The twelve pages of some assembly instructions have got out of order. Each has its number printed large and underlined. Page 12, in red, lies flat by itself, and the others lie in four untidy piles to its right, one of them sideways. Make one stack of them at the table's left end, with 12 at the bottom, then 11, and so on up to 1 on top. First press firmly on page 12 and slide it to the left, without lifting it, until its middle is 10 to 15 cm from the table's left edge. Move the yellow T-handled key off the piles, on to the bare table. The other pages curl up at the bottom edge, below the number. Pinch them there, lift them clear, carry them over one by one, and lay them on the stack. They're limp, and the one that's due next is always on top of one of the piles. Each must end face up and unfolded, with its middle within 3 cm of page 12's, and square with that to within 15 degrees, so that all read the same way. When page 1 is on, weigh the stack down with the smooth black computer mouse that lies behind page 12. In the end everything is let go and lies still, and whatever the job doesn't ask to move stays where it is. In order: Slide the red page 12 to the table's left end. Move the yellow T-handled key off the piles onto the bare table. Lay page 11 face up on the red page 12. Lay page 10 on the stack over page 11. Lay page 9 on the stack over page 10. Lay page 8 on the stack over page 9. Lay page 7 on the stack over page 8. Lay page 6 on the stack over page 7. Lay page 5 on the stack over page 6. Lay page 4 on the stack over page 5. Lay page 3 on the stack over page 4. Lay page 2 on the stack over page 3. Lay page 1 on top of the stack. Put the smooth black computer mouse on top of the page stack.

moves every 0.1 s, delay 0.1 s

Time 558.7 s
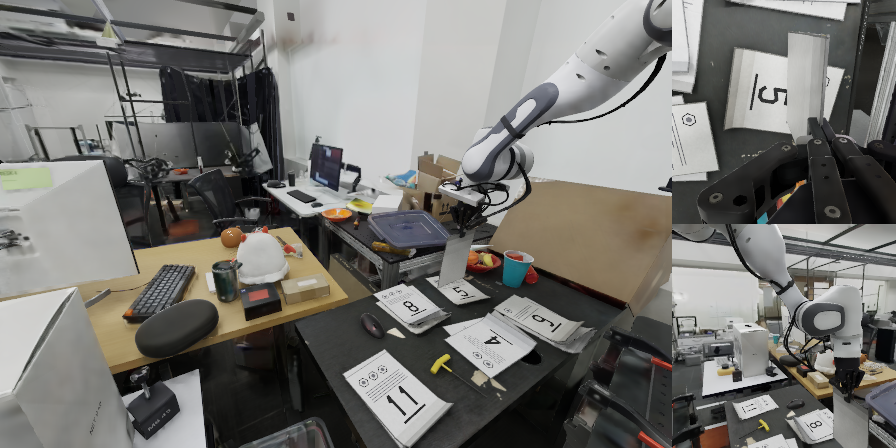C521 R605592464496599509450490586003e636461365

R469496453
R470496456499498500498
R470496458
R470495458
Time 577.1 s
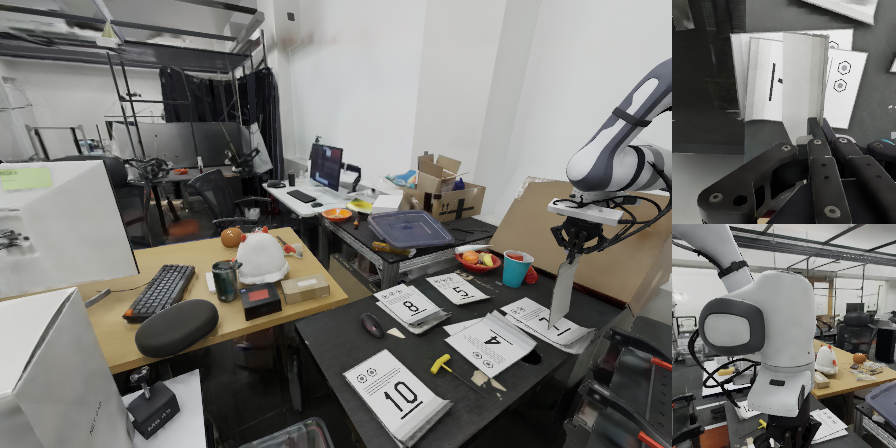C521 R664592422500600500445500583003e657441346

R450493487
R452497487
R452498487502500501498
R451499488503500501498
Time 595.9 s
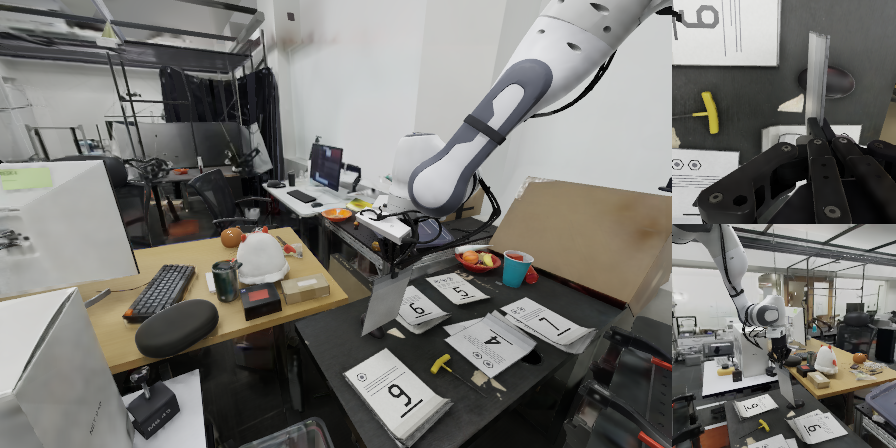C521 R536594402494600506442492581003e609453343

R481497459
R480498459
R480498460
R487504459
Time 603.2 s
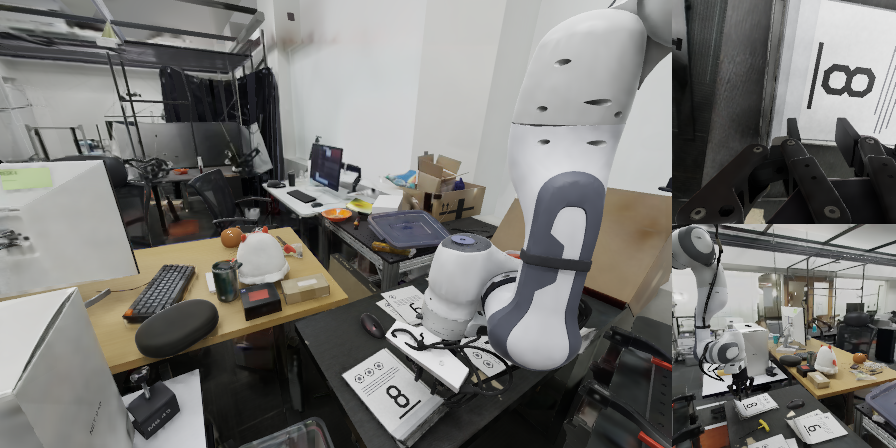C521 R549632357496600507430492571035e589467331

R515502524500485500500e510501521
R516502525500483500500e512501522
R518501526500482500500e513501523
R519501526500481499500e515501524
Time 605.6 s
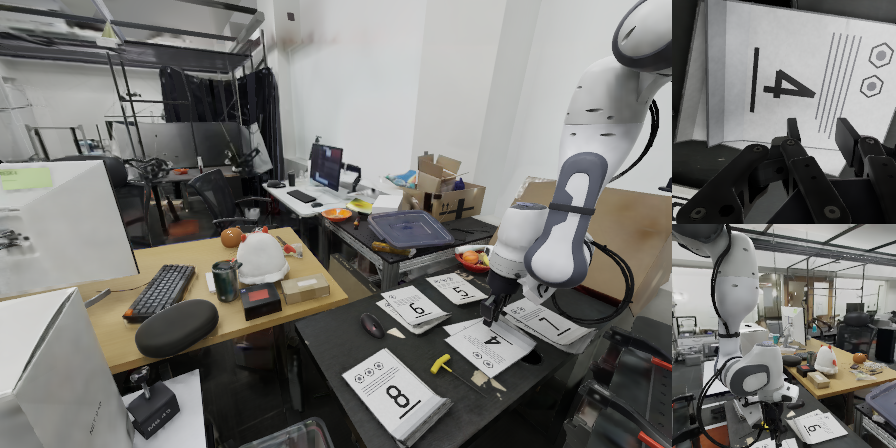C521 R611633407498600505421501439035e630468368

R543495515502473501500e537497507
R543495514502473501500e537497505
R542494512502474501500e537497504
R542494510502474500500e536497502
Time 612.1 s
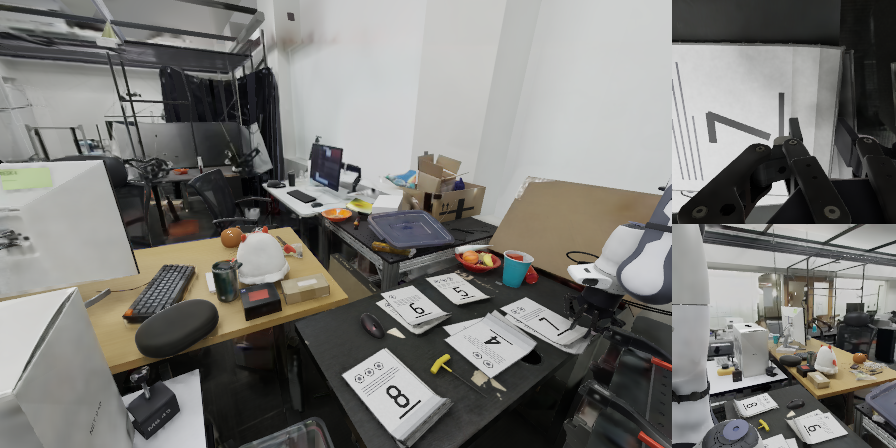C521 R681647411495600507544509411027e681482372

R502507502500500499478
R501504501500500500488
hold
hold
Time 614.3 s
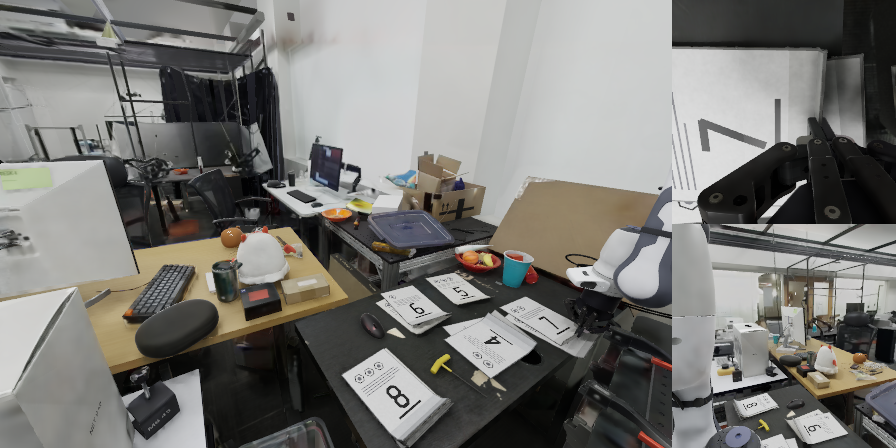C521 R681649412496600507544508410002e681483373

R499476501
R498455503
R498437504
R498424505
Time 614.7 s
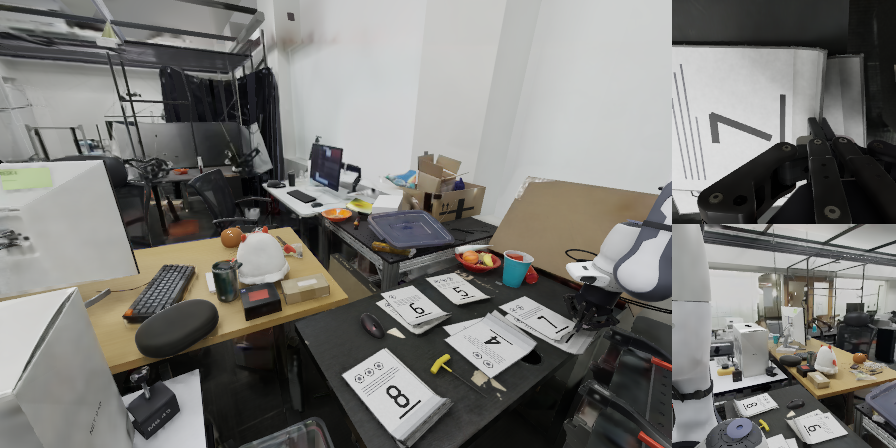C521 R680644414495600508543510410002e682479371

R498418504
R497417503
R496419503
R495422504
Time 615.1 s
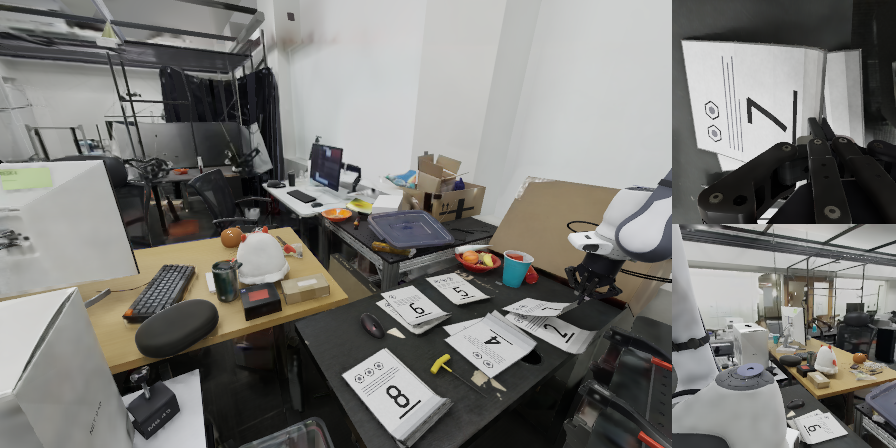C521 R679622419495600508544510411002e684462359

R494423505
R483430502499499499498
R472435499499498498498
R462454492
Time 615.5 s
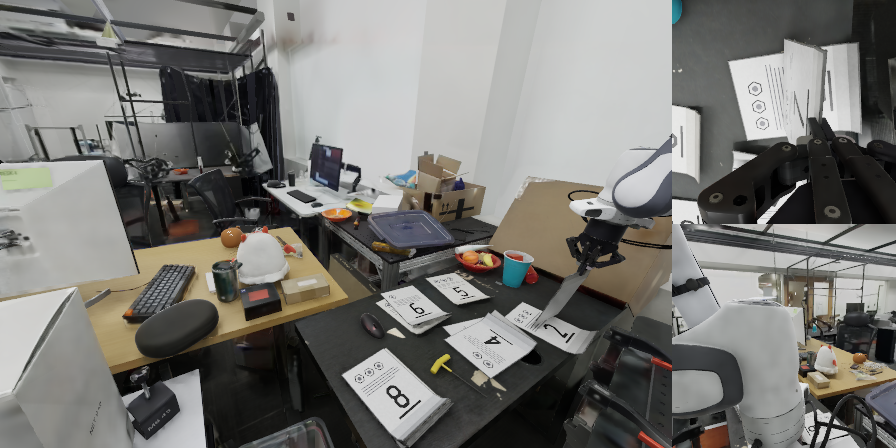C521 R676602422495600508544510411002e683449347

R457469487499499498498
R457481485499499499498
R457489485
R457493486
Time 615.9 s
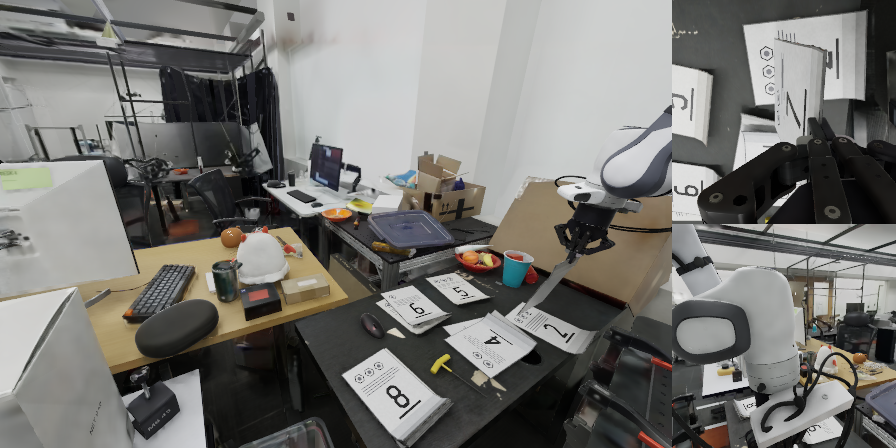C521 R662591419495600507549509414002e674440340

R456494488501503499498
R454494490502503499498
R453494492502502499498
R453494493503502499498
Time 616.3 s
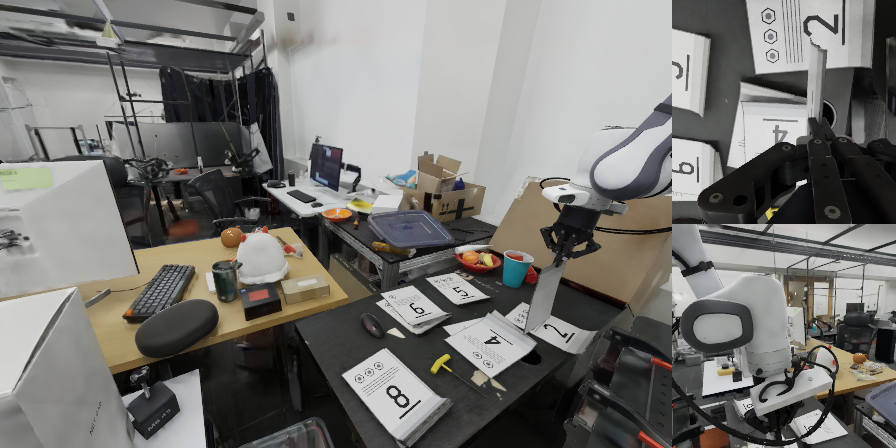C521 R648591414494600505551507414002e669439340

R453494494503502499498
R453494494503502499498
R454494494503502499498
R454494494503502499498
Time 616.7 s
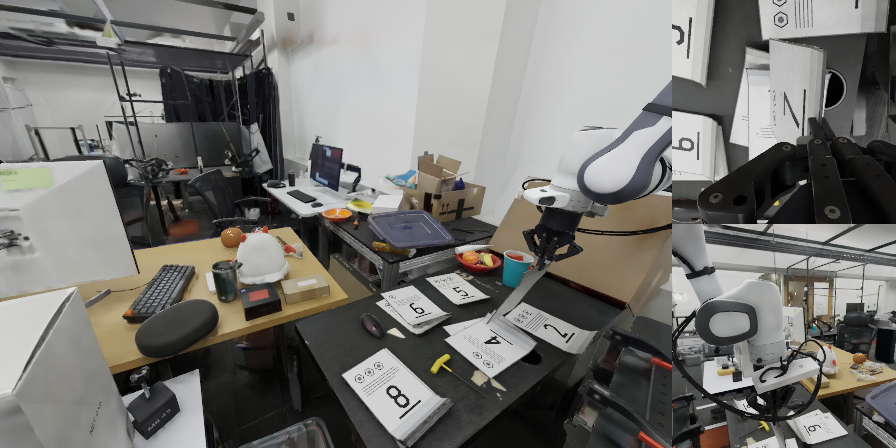C521 R634591410495600504552506415002e663438340

R453494494504502499498
R453494494504502499498
R453494494504502500498
R454495495503502500498
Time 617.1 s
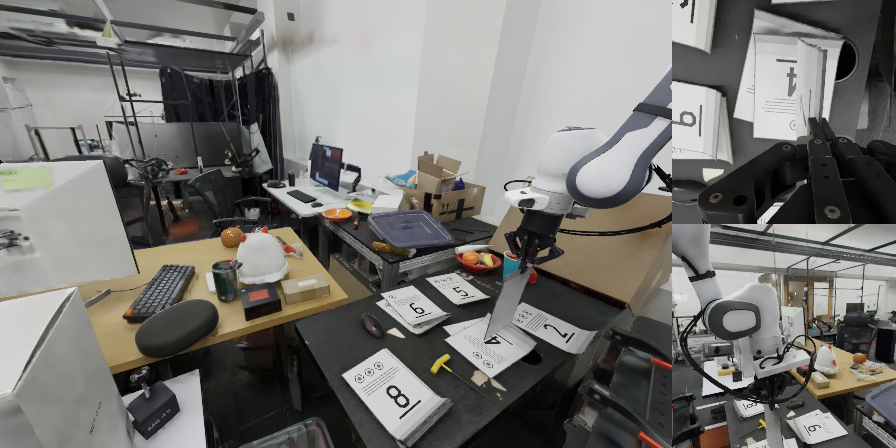C521 R620591406495600504554506416002e658438341

R455495495503502500498
R454496496503502500498
R452496497503502500498
R452496499503502500498
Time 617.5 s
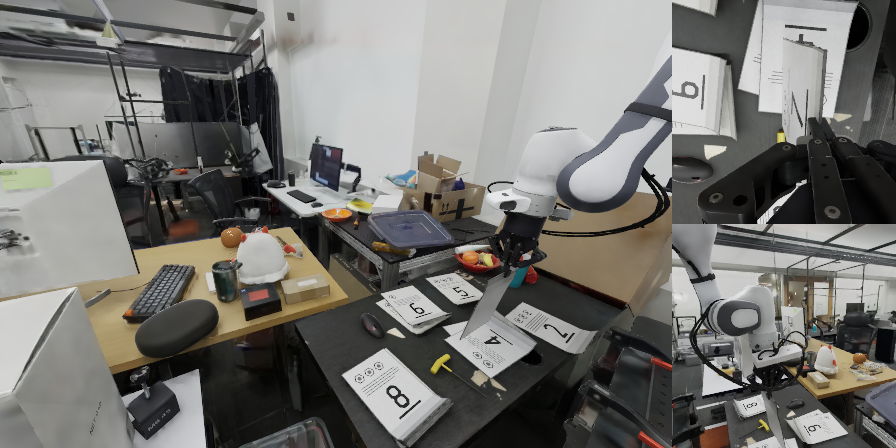C521 R606591401495600504555506417002e653438341

R451497499503502500498
R451499499
R451501499502502499498
R450502499
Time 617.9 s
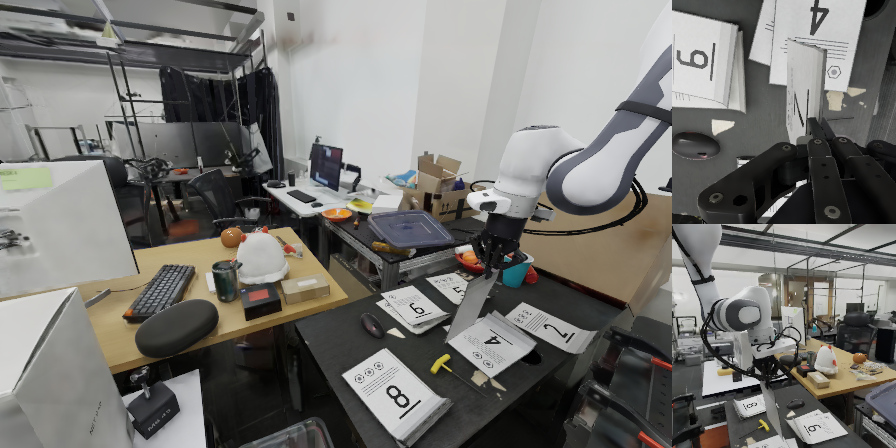C521 R592590397495600506556508418002e647438341

R450503499501502500498
R449503499
R449503499500502500498
R449504499501501500498
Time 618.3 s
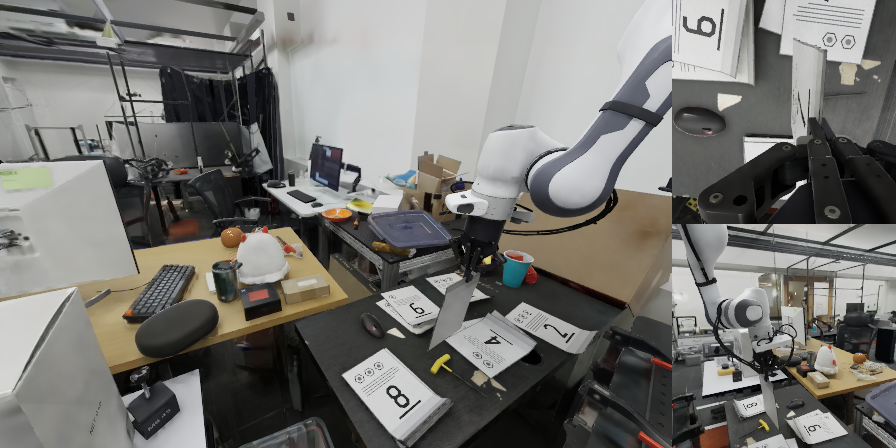C521 R578590393495600506558508419002e642439343

R448504499
R447504498
R447505498501502500498
R448505498
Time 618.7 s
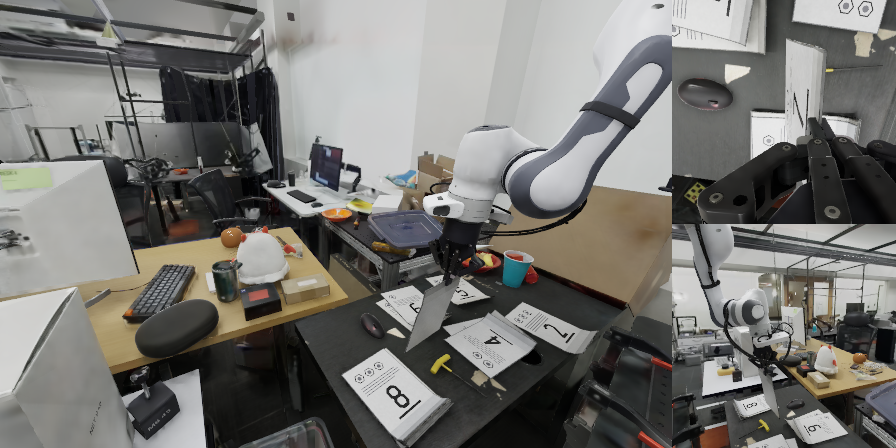C521 R564589389495600506559508420002e637442345

R448507498
R447508498
R447509499501503500498
R447510498
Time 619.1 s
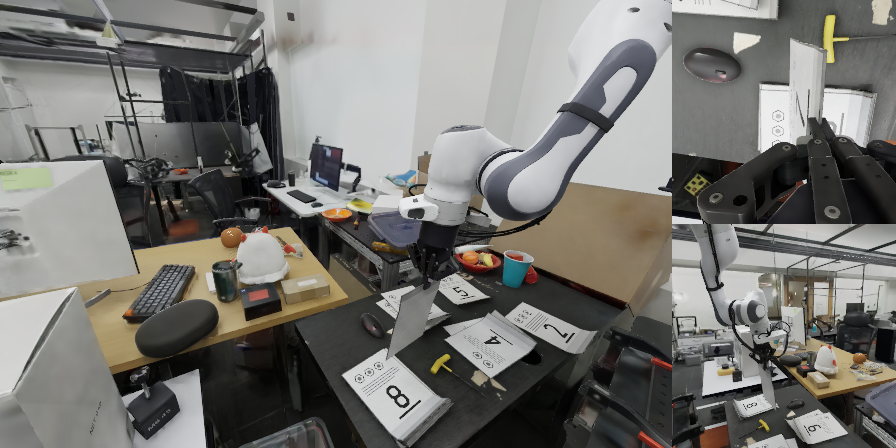C521 R550590385494600506560508420002e631445348

R447511498501503499498
R447512498501503499498
R451518493501503499498
R456523488502504500498
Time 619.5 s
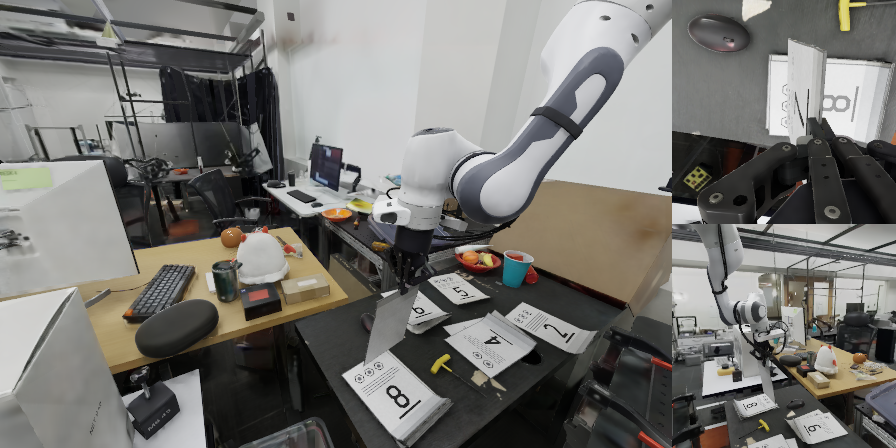C521 R536591381495600505561508421002e624450350

R469522492502504500498
R487526489502504499498
R502529487502504500498
R511532483502504500498
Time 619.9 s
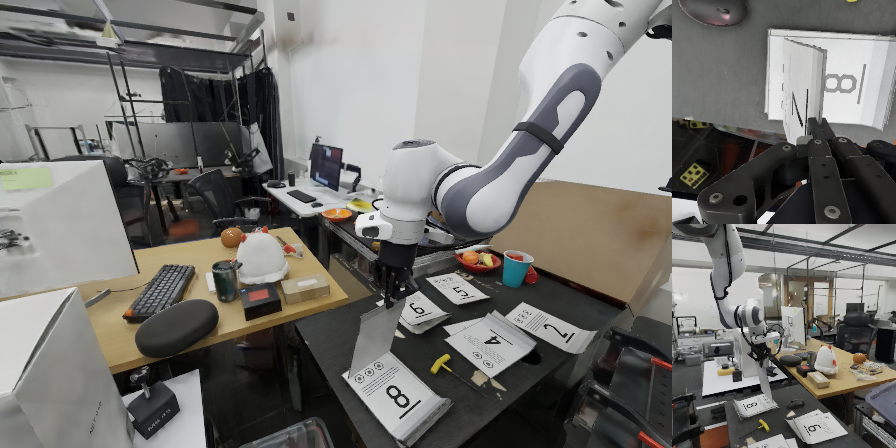C521 R529596376495600505561507421002e617454351

R515535477502503501498
R516537475501503501498
R516538474501503501498
R515537476501503502498
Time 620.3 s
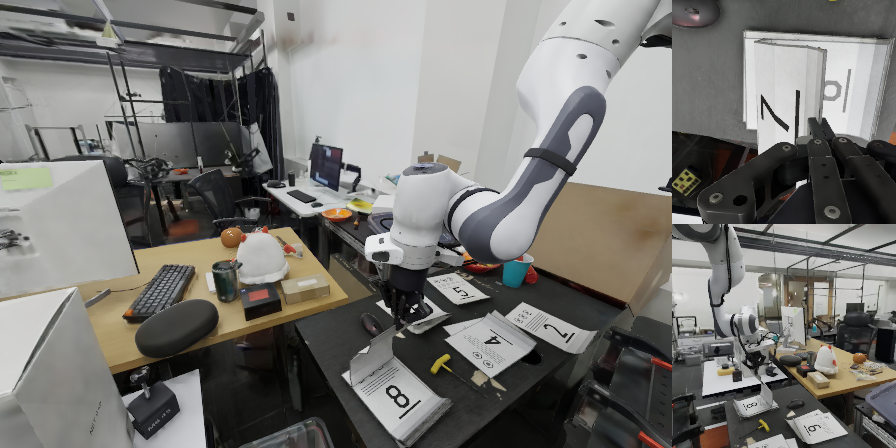C521 R535606368496600505561507421002e614457351

R514538476502503502498
R514538476502503502498
R514539476501504501498
R512541478501504501498
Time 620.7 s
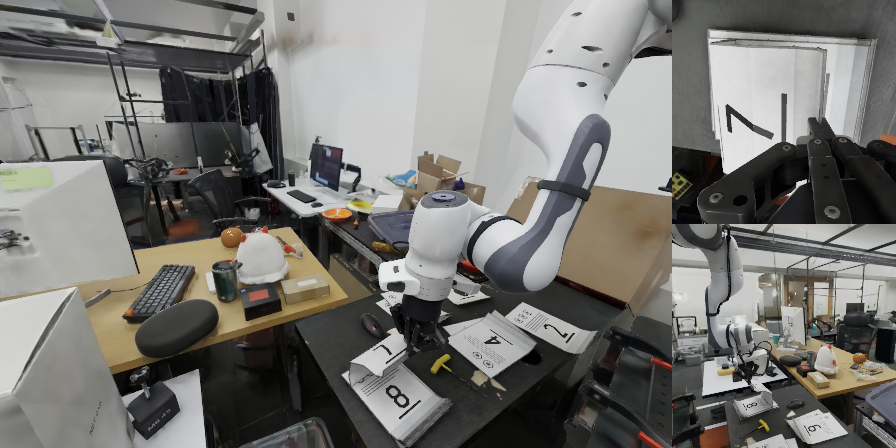C521 R541616360496600506561507421002e609460350

R510543481501503501498
R508543485501503501498
R505543489501503501498
R501540494501502502498
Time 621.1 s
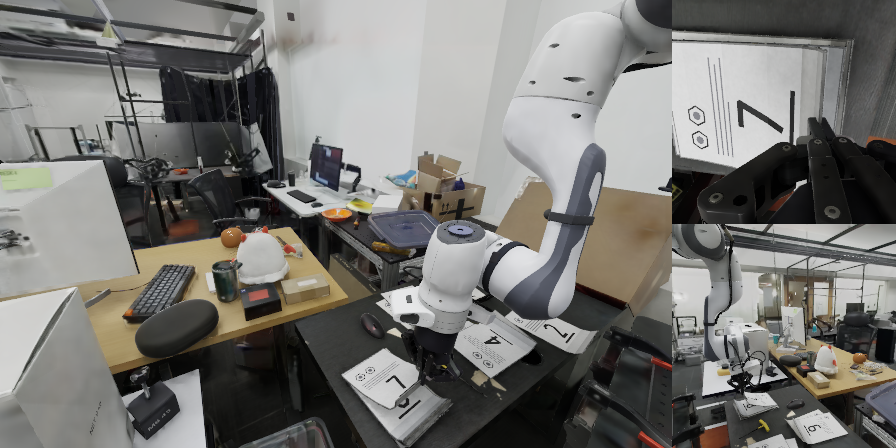C521 R546627353496600505560506420002e602466349

R498537497502502502498
R496532499502502502498
R495528501
R494523502
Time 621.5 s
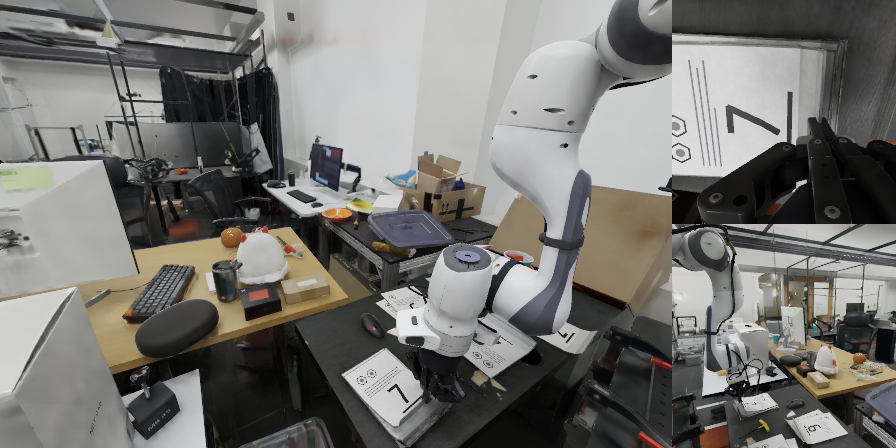C521 R548636351496600506560507420002e595472347

R494519503
R495515504
R495512504
R495509504501502501533
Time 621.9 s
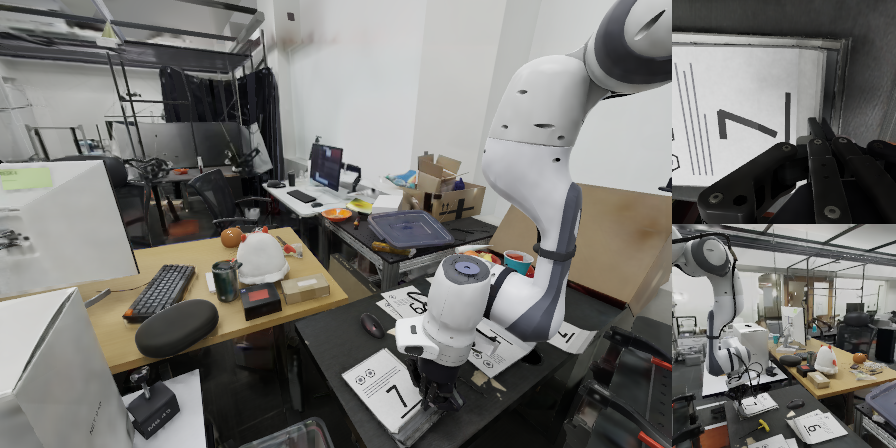C521 R548640350496600506559507420002e592476346

R496507503501502501533
R496506503501501501530
R496506503501501501521
R496506503501501501511
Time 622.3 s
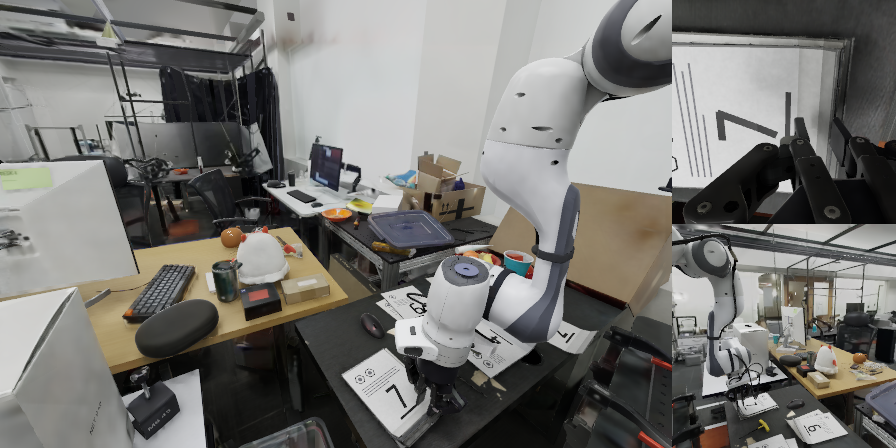C521 R548641351496600506559507420028e592477346

R497505502
R498504501
R499502501
hold
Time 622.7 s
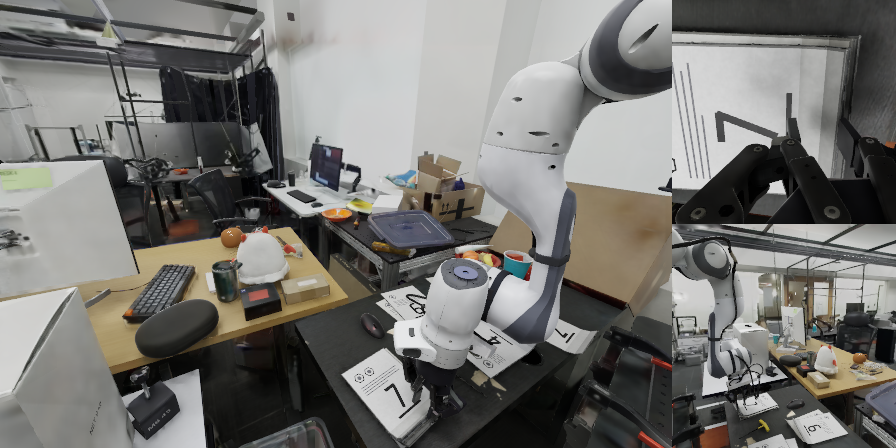C521 R547642351495600507559508419035e590478345

hold
hold
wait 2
R501477499
R501455499
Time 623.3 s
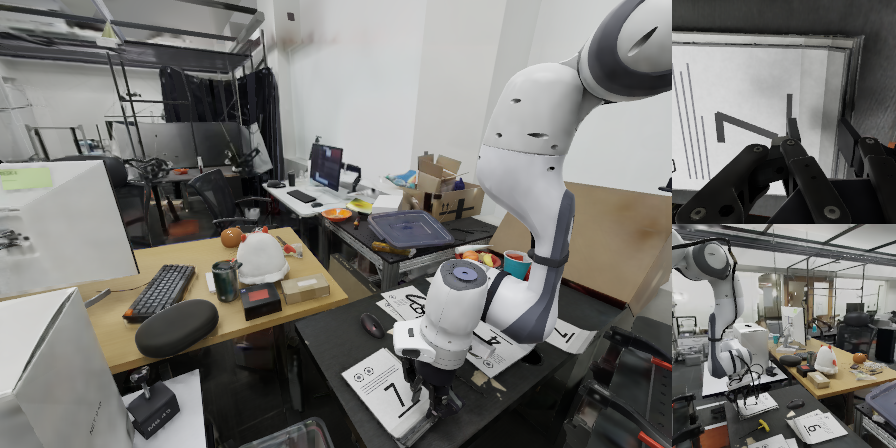C521 R546642351495600507559509419035e590478345

R501456499
R506463500
R511477499501500497500
R512487497500499496500
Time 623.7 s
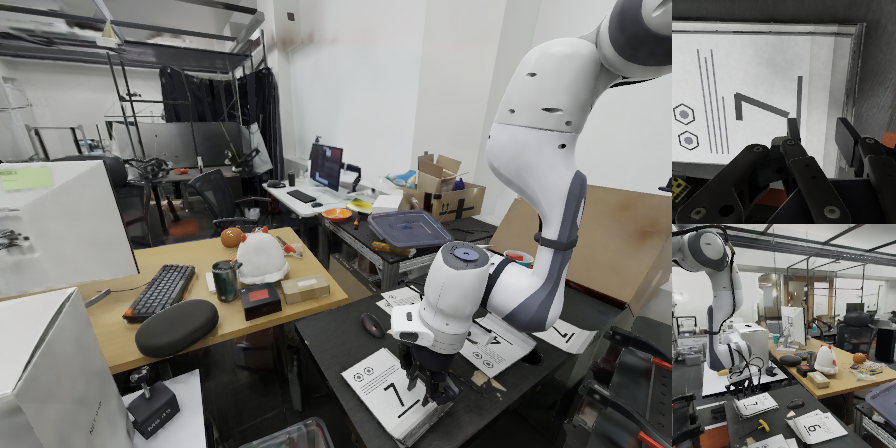C521 R544634352492599507557510419035e594472345

R511493496500499496500
R509494497500499497500
R507494498
R504494500
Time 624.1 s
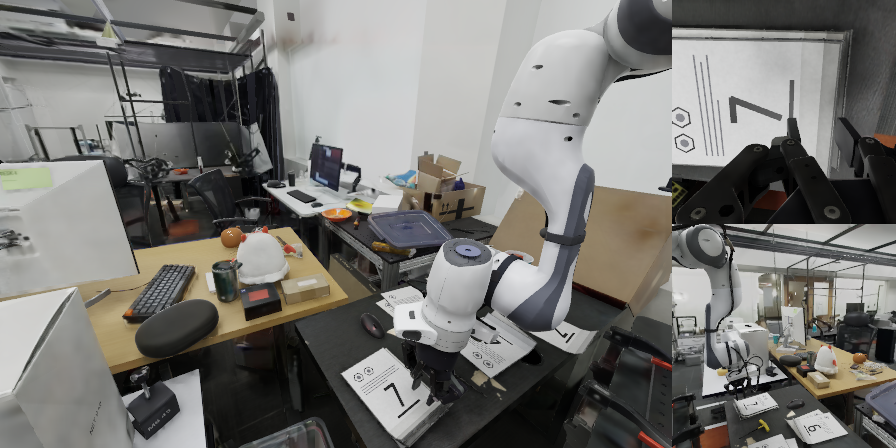C521 R546632351494600507558509419035e596469345

R502496501
R500498501
hold
hold
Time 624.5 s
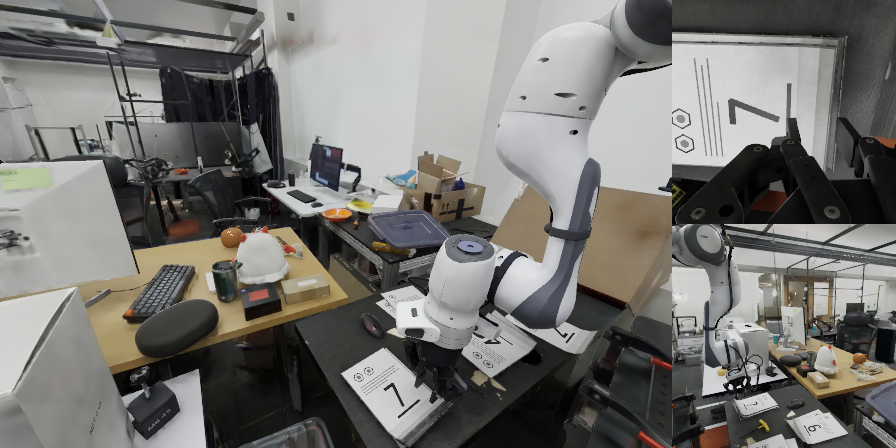C521 R547631351495600507558509419035e597468345

R499502500
R499502500
R499502500
R499502500
R499502500
R499502500
R499502500
R499502502e500502501
R498502508e501502503
R498502518500502500500e502503505
R499502530500503499500e504504509
R501503542501503499500e506505512
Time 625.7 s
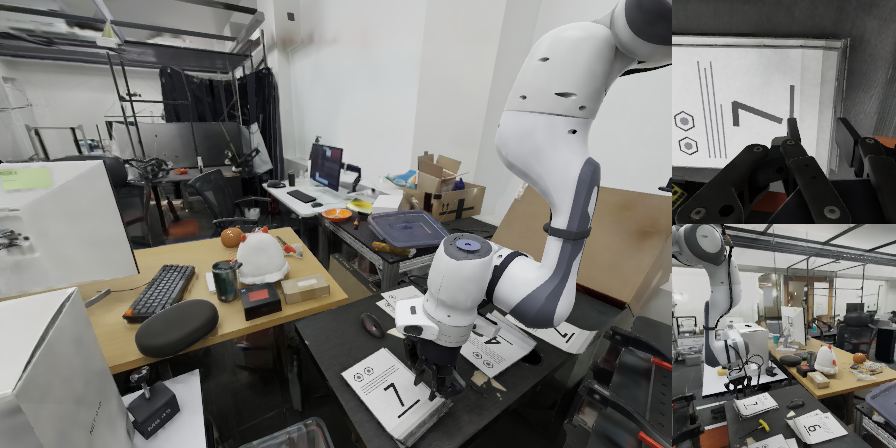C521 R547631353496600507557508418035e597468346

R503504552501503499500e507507514
R506504560501504499500e508508516
R510505566501504499500e509509517
R514505570501505499500e510510518
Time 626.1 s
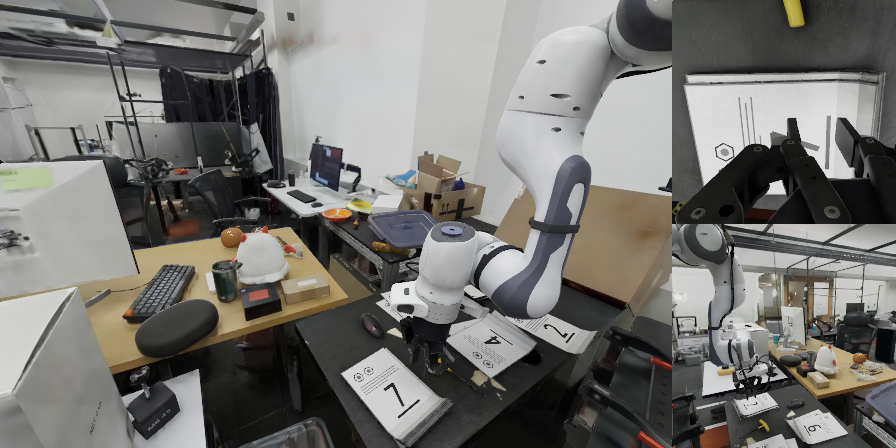C521 R548630368497600508553508416035e600468349

R518505573501505499500e510511519
R522505574500505500500e511512519
R526505573500504500500e511512519
R530505571500504500500e511512518
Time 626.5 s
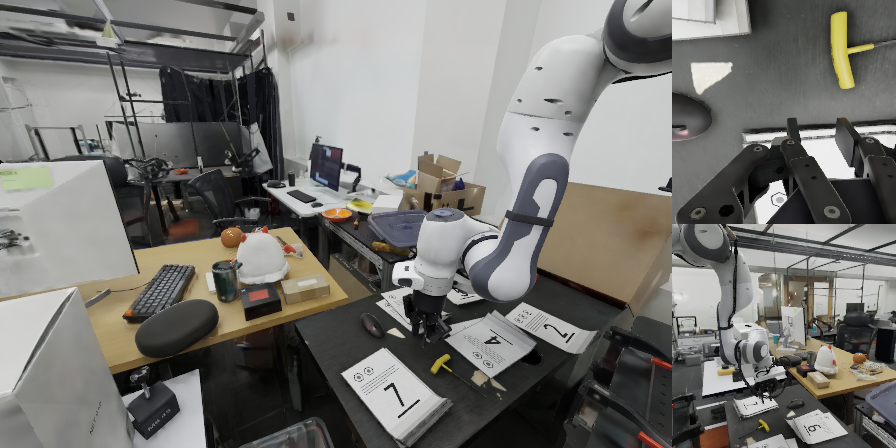C521 R555630389499600508547508412035e604470354

R532505567500504500500e512512517
R533504563500504501500e511512516
R533504558501503501500e511511515
R532504552501502501500e510511513
